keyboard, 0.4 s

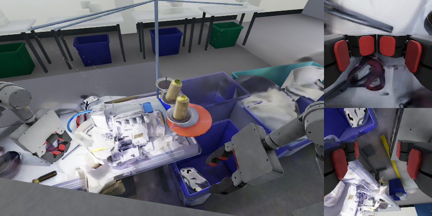R 227 689 270, -37 93 3, -9 -1 -100, 106. L -541 782 419, 0 100 1, -33 0 -94, 1. Base. Head 8 45. Camera 774, 0 71 71, 100 -1 0

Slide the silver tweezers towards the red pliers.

R> x1 L> d21 r1 s14 q7 x1
